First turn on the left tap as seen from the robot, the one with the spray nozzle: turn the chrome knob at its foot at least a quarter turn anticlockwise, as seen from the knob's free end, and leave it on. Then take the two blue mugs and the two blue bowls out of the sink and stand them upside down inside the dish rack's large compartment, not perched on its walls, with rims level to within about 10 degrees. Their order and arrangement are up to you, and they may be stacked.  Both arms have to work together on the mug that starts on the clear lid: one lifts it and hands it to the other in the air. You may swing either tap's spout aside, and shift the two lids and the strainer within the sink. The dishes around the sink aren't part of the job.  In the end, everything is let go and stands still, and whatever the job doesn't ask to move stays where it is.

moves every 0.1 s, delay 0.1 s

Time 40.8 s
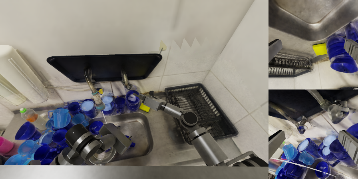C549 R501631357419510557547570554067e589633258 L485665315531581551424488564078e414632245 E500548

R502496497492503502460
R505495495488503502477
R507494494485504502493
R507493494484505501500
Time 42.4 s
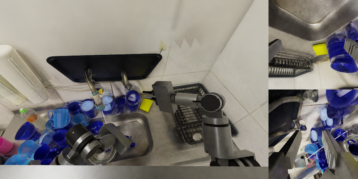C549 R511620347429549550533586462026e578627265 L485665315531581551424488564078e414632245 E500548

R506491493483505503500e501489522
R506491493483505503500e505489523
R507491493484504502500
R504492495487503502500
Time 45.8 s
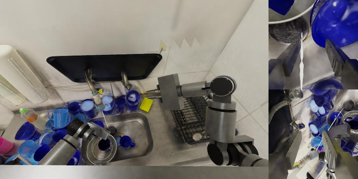C549 R515615342430561537521568429026e578620277 L440709339497588547411476539031e403633254 E500548

L497511502500500501500
L497511502500500502500
L498511502
L498510502501500501500
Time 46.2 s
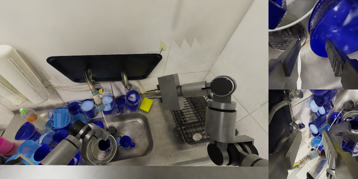C549 R515615342430561538521568429026e578620277 L438714340495588547411474539031e404633255 E500548

L497510502
L498506501500500501469
L500501501500500500469
L501499500500500500489
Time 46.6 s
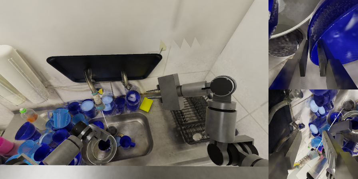C549 R515615342430561538521568429026e578620277 L438717340494588548412473538007e404632256 E500548

hold
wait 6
L500490500
L500480500
L500468500
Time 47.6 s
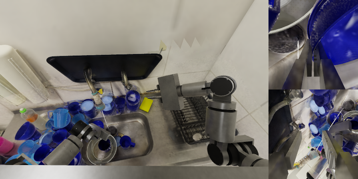C549 R515615342430561538521568429026e578620277 L438714341494588548412473538002e404632256 E500548

L500459499
L500464499
L499472499
L500486500
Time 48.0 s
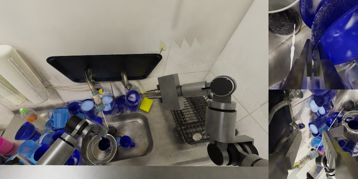C549 R515615342430561538521568429026e578620277 L438699341494587548412473538002e402633255 E500548

L500497500
hold
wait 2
L508494499503502500499
L516489499506505500499
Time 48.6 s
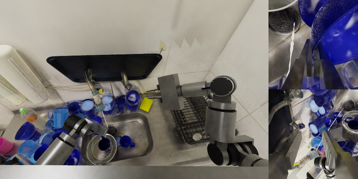C549 R515615342430561538521568429026e578620277 L438697341494587549412473539003e402633254 E500548

L526483499509509501499
L534478498512511501499
L537477498513512501499
L537477498513513501499
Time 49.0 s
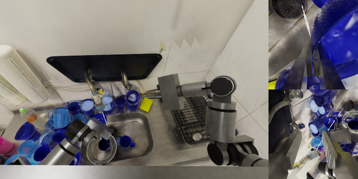C549 R515615342430561538521568429026e578620277 L450690340500579561418465546002e403633250 E500548

L537476498514513501499
L537476497514512501499
L537476498513512501499
L537476498513512501499
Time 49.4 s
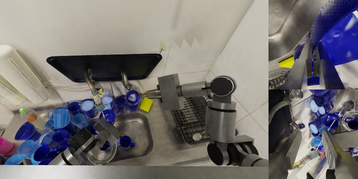C549 R515615342430561538521568429026e578620277 L465679339513565575428454552002e404634246 E500548

L537476498513512501499
L537476497513512502499
L537476498513512501499
L538476498513513501499
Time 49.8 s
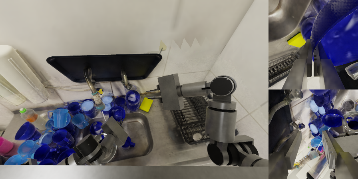C549 R515615342430561538521568429026e578620277 L481669338526550583438443554002e406633245 E500548

L537475498513513501499
L537475498514512501499
L537476497514512501499
L537475497513513501499e505496513
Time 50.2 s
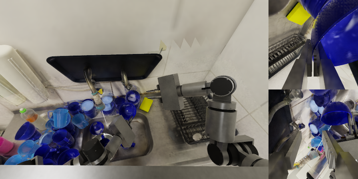C549 R515615343430561538521568429026e578620277 L497659337541533585449431552002e408632247 E500548

L537475498513513501499e506495516
L537475498514512501499
L538475497514512502499
L538475497513512502499
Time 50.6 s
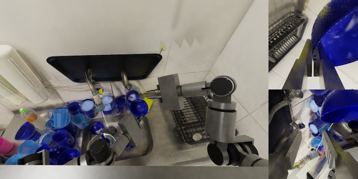C549 R515615343430561538521568429026e578620277 L513649335556518581459421546002e411631252 E500548

L530479498511510501499
L523484498508508501499
L512491499504504500499
L503496500
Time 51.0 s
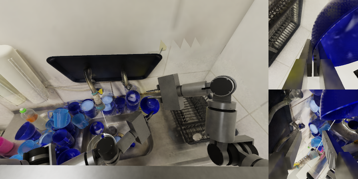C549 R515615343430561538521568429026e578620277 L524641334567507574466414539002e415629256 E500548

hold
Le498499505
Le498499505
L500494498
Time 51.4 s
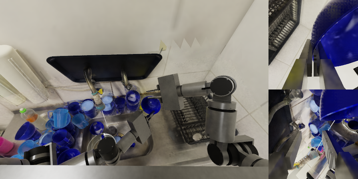C549 R515615343430561538521568429026e578620277 L525641334567506574466414539002e415628257 E500548

L501488494500499501499
L501486493500498501499
L501487494
L501490495500499500499
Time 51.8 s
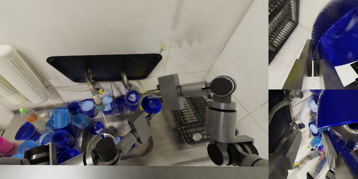C549 R515615343430561538521568429026e578620277 L525637332566507575467413538002e415628257 E500548

L501492496
L501496497
hold
hold
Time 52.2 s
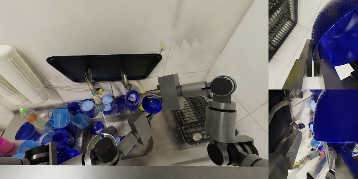C549 R515615343430561538521568429026e578620277 L526634331565507575467413537002e415628257 E500548

hold
R500499500500500500475
R500499500500500500475
R500499500500500500494
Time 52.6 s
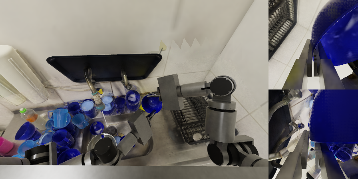C549 R514615342430561537521567429006e578620277 L525633331565507576466414537002e415628257 E500548

hold
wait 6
L500499500500499501531
L500499500500499501531
L500499500500500499515
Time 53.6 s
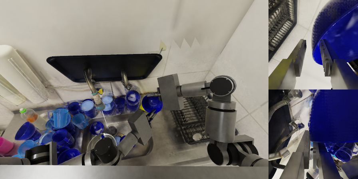C549 R514615342430561537521567429003e578620277 L526633331565507576467413537025e415628258 E500548

hold
hold
hold
L498496495
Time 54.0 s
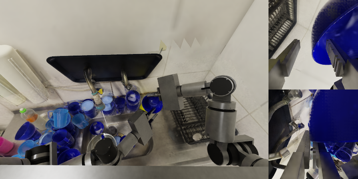C549 R514615342430561537521567429003e578620277 L526633331565507576466413537033e415628257 E500548

L496492489
L495490486
L494490486
L496495493
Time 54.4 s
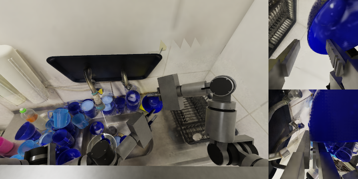C549 R514615342430561537521567429003e578620277 L524630326565507576466413537033e413629256 E500548

hold
hold
hold
R501502503e501500500
R504506511503501498498e504501499
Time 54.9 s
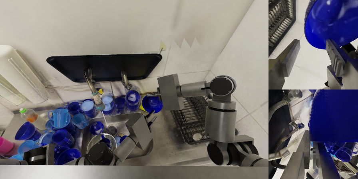C549 R514615342430561537521567429003e578620277 L524629325565506576466413537033e412630256 E500548

R509512521507502496498e508504499
R515518531510503493498e513505498
R521524539513504491498e516506498
R528528545515504488498e519507496
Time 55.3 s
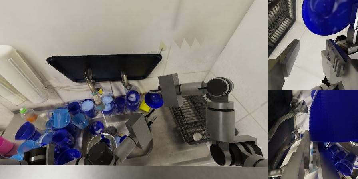C549 R519620353436561547524574437003e582622277 L524629325565506576466413537033e412630256 E500548

R536533548517504485498e521507496
R544535549518504482498e524508494
R551536547519504479498e525507494
R555536544519502476498e526507493
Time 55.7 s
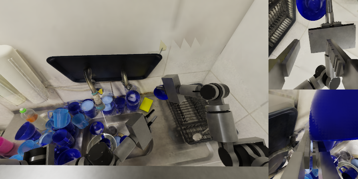C549 R536634373454559566540580456003e591625275 L524629325565506576466413537033e412630256 E500548

R558534539519501474498e526506492
R560530534518500474498e526505491
R559528527516499473498e525504491
R556524521514498473499e523503491
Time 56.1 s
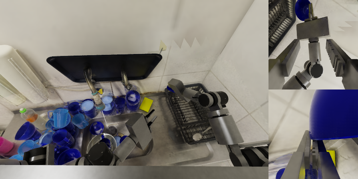C549 R560648389477553582570568476003e602627271 L524629325565506576466413537033e412630256 E500548

R550519515512497475499e521502492
R543516511511498479499e518502492
R534512507509498482499e515501493
R524508504505498486499e511500495
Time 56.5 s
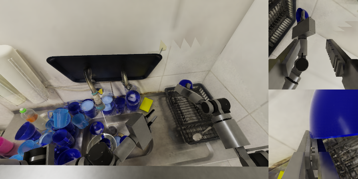C549 R580655395491543590590542489002e610628268 L524629325565506576466413537033e412630256 E500548

R514504502503499492499e506500497
R505501500e502500498
hold
hold
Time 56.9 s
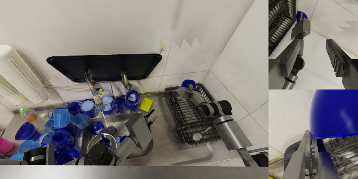C549 R585657396494541591594533491002e612629267 L524629325565506576466413537033e412630256 E500548

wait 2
L498502503499499502500e500499501
L489511512498496505500e500499501
L477523524497492508500e499500500
L465534533495488512500e499500499
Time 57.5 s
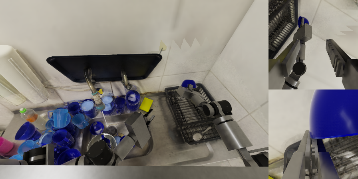C549 R585657396494541591594533491002e612629267 L520633329561511578469412537033e412630256 E500548

L453544538492485515500e499500500
L442552538489484518500e498501500
L432559533487484521500e497501500
L425564525484485521500e497501500
